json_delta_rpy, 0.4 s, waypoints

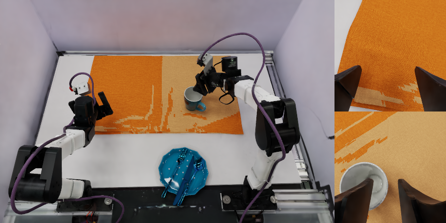R 461 -137 127, 50 68 -54, 80 -60 -2, 39. L 368 292 97, 87 11 -47, 23 -95 19, 85. Camera -168 11 964, 51 -1 -86, -1 -100 1

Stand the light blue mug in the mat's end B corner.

{"right": {"position": {"x": 3.8, "y": 3.7, "z": -23.8}, "rotation": {"roll": -0.4, "pitch": -0.1, "yaw": -1.6}}, "left": {"position": {"x": 0.1, "y": 0.0, "z": 0.1}}}
